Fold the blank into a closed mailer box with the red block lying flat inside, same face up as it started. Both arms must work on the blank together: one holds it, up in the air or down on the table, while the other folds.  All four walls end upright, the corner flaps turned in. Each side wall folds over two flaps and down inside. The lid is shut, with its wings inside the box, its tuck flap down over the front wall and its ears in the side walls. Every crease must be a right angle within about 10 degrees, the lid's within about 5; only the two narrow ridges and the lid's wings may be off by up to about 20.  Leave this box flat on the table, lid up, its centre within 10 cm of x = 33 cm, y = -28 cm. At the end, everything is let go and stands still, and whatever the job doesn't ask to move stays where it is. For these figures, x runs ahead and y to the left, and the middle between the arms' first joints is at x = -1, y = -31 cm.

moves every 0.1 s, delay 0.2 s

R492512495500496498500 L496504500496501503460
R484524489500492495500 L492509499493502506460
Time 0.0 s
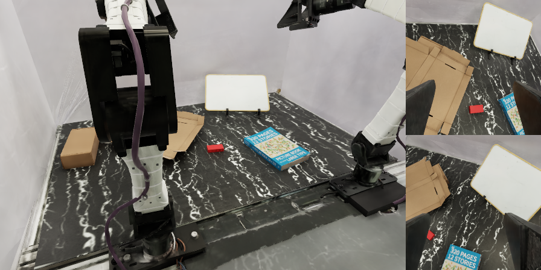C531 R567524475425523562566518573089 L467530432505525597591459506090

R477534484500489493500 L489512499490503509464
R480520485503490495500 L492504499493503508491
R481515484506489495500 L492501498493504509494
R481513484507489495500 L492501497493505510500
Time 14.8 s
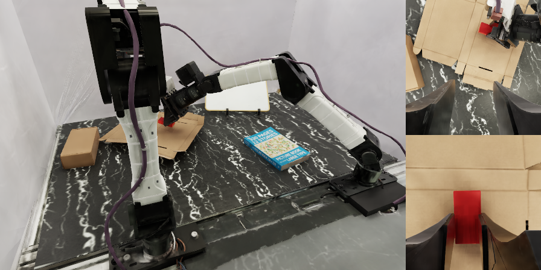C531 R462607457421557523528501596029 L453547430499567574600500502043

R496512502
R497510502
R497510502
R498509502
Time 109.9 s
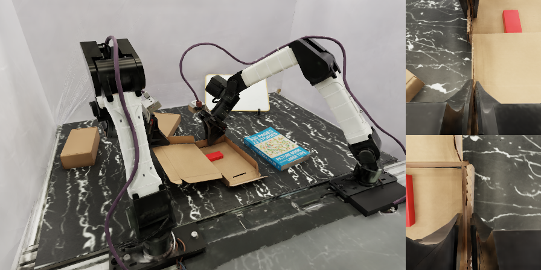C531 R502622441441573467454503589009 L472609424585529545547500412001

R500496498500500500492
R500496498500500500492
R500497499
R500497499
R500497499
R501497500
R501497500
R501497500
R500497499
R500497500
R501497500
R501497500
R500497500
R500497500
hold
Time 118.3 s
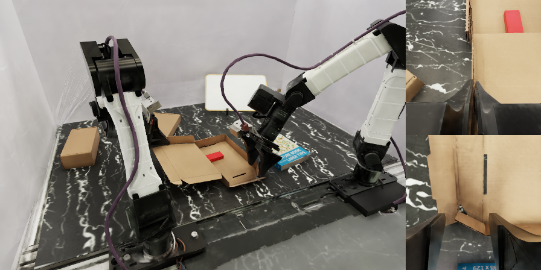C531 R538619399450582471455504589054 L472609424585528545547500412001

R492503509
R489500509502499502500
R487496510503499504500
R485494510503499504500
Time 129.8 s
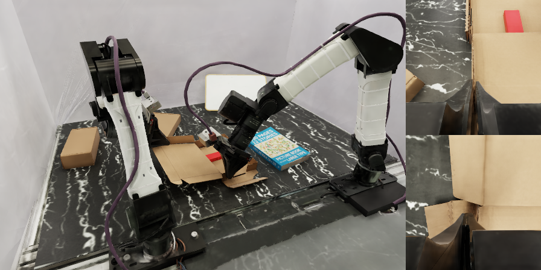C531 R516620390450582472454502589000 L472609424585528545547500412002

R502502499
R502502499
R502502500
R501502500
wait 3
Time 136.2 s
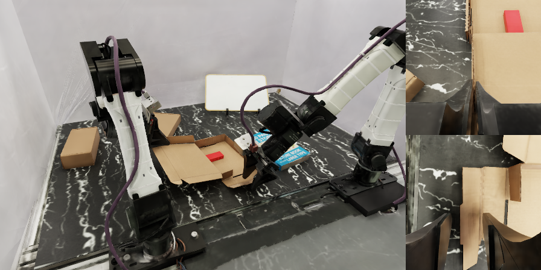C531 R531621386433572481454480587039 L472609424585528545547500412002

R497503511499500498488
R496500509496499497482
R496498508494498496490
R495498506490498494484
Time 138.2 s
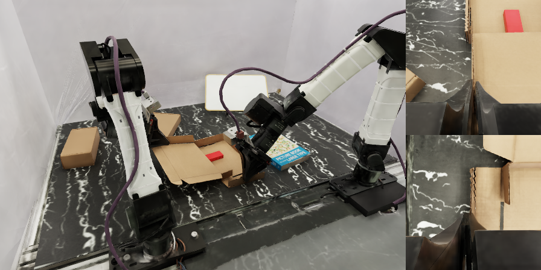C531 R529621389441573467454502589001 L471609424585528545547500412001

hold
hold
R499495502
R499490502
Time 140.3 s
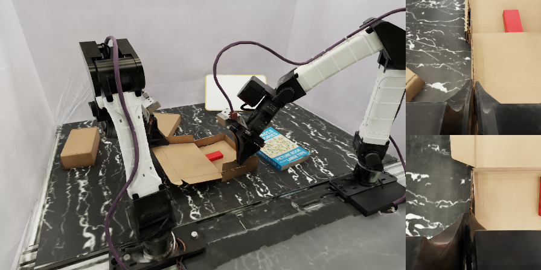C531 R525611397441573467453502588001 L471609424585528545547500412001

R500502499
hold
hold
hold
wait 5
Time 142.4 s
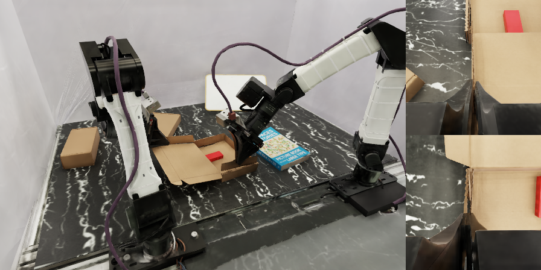C531 R524612398440573467454502589008 L471609424585528545547499412001

hold
hold
hold
R499497499500499500514
R496495499500499500514
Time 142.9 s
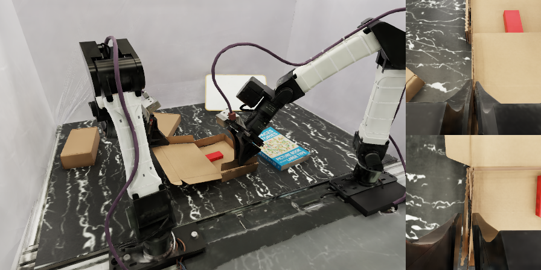C531 R524612398441573467454502589015 L471609424585528545547500412001

R495493502500499501511
R492491505
R487490511
R484491515501498503500
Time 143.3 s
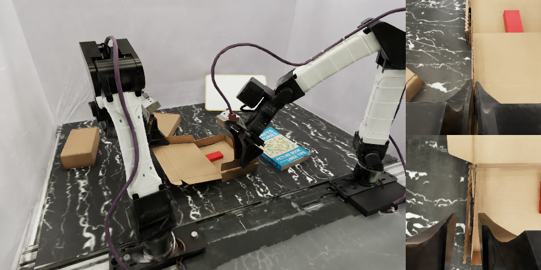C531 R525613398442574467454503589029 L471609424585528545547500412001

R483496518501498502500
R485504518500497501500
R487509514500496501500
R488511511500496502500
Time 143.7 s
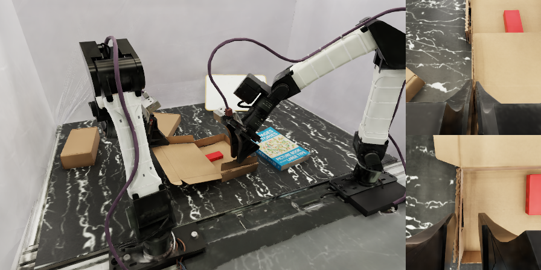C531 R522611402441574469455502589029 L471609424585528545547500412002

R488510508500496503500
R487508507500496504500
R486505506500496505500
R486503505501496506500
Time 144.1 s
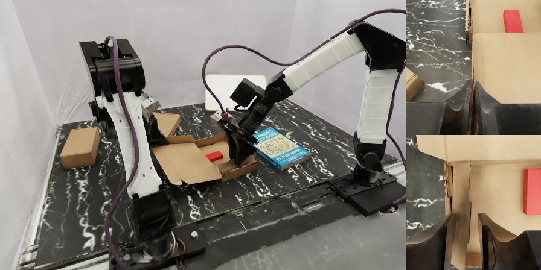C531 R522616404443576468455505589029 L471609424585528545547500412002

R487501504501496506500
R488500503501496506500
R490494502501496505500
R492488501500497504500
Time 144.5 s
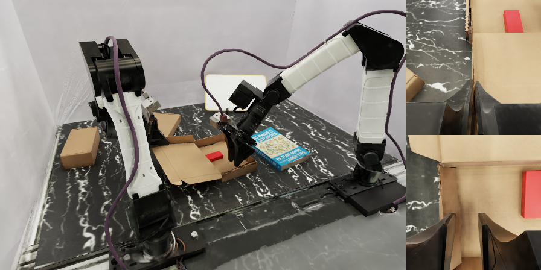C531 R521617405443575468455504589029 L471609424585528545547500412002

R494483498500497503506
R495479496500497503506
R497479490500497504519
R498480487501497505515
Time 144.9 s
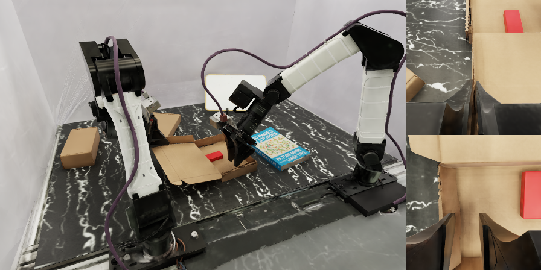C531 R521617405443576468455504589032 L471609424585528545547500412002

R500484485500497505511
R501491485500498503500
R503499486
R502501488
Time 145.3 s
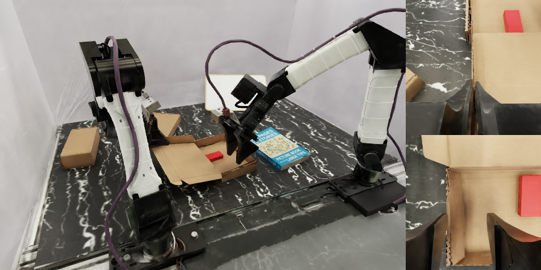C531 R521612403441574468454502589049 L471609424585528545547500412002

R501500489
R499498490501499503500
R497497491501499504500
R496497492501499504500
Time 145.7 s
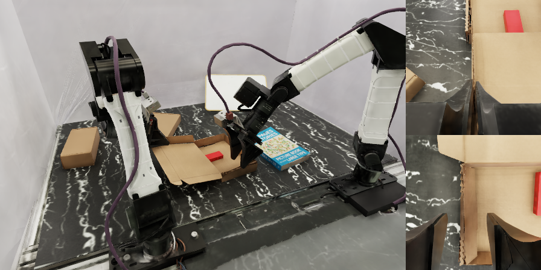C531 R524613400443575466454504589049 L471609424585528545547500412002

R495497494501499503500
R494496496501499503500
R494495498502499504500
R494495498502499504500
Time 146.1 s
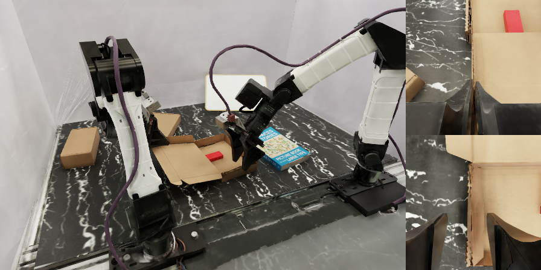C531 R525614398443575466454505588049 L471609424585528545547500412002

R494495498502499504500
R494495498501499504500
R495496498501499503500
R496498499
R498499500
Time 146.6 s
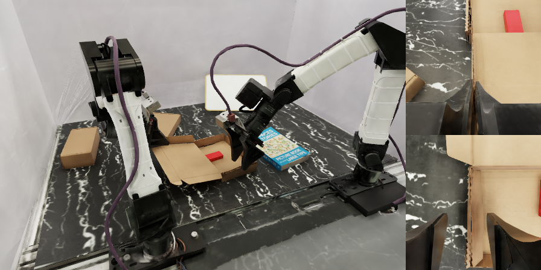C531 R524613398441574467453503588049 L471609424585528545547500412002

hold
hold
hold
R502507501
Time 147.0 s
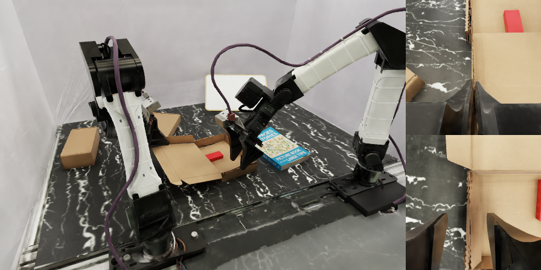C531 R523612398440573467453502588049 L471609424585528545547500412002

R504513502
R504514502
R503515502
R499513503
R499515503
R500517503
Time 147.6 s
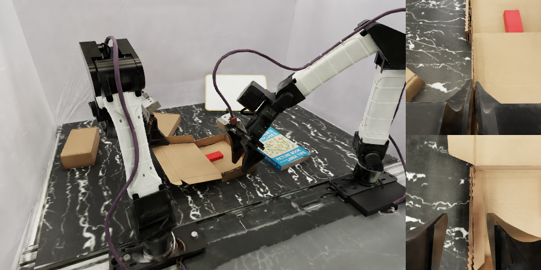C531 R524615397440573467453501588049 L471609424585528545547500412002

R501518503500500498490
R501517503500500498490
R500514503500500498481
R500511503500500498487
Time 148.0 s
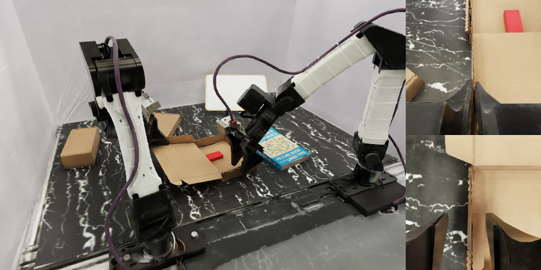C531 R524617397440573467453501588044 L471609424585528545547500412002

R500510504500500498479
R501509504500500498487
R501509504499500498475
R501509504499500498483
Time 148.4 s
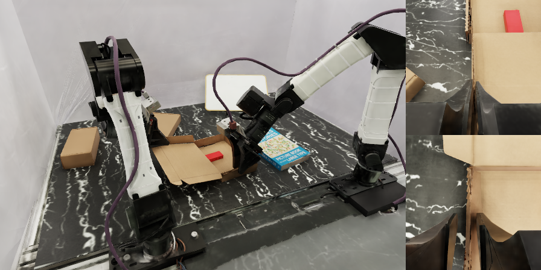C531 R524618397439572467453501588021 L471609424585528545547500412002

R501509504499500498490
R501509503499499498492
R501509503499499498492
R501509502499499498492
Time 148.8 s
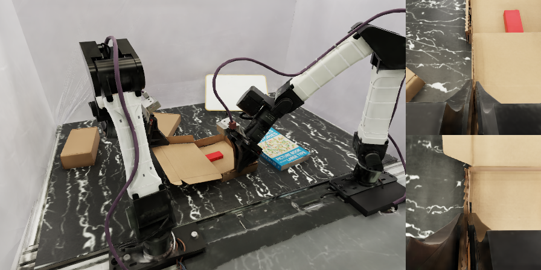C531 R524618397439572467453501588008 L471609424585528545547500412002

R501508502
R501509502
R501509502
R501509502
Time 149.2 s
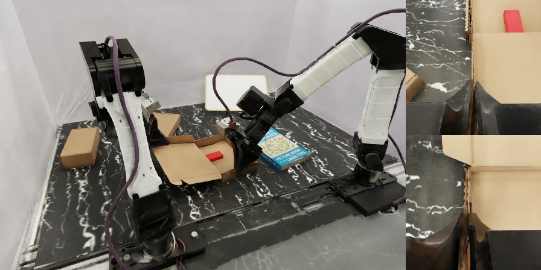C531 R524618398439572466453502588008 L471609424585528545547500412002

R501509502
R501508502
R501509502
R501509502
R501509502
R501509502
R501508502
R501509502
R501509502
R501509502501499498514
R501508502501499498508
R501508502501500498507
R501503502
R500499502
R499499502
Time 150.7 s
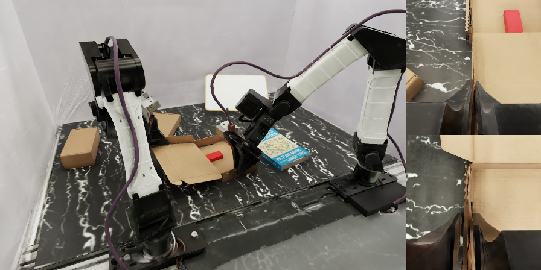C531 R524621398441573465453503588016 L471609424585528545547500412002

R499498501
R500494501501500500514
R500490501501500500514
R500480501500500500517
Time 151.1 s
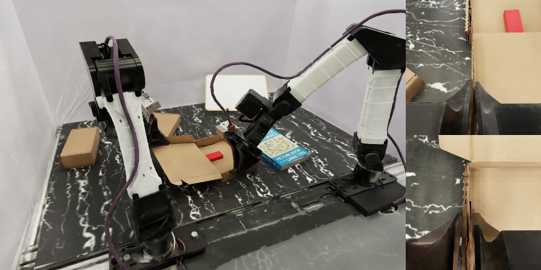C531 R524621398441573466453502588017 L471609424585528545547500412002

R499471501500500500507
R498460501500500501505 L502497500498500503499
R499455500 L503494501496500507499
R502463496500504505500 L506488502493500513499
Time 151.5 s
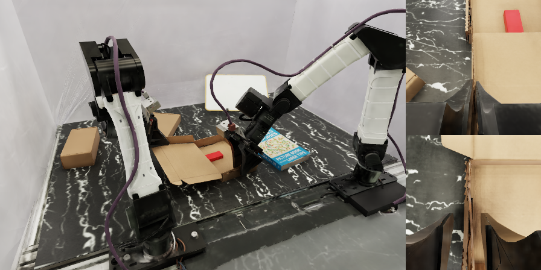C531 R525619398442574466453503588035 L471609424585528545547500412002

R504474492500509507500 L508483503492500518499
R503482490499514509500 L509480505489500522499
R502487488498517510500 L507481506488498525499
R496486488498518513500 L506481509487497526499
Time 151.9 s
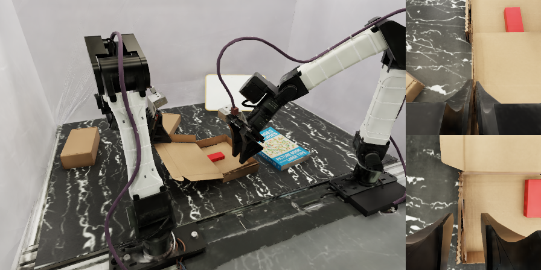C531 R524608399436571470455497590035 L474607424582539541545499411002

R492482490498519515500 L505481508487496527499
R490479492498520517500 L505482508487496527499
R489477493498520517500 L506484506487497528499
R489477494498521518500 L506485506487497528499
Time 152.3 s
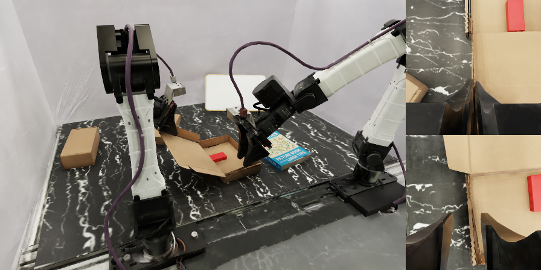C531 R526607394427565480468494595035 L479602427571562534543500410002

R490477494498521518500 L506487505487498529499
R490477495498521518500 L506491505487498529499
R491476495498522518500 L505498505486498529499
R491475496498522519500 L504502504486499528500
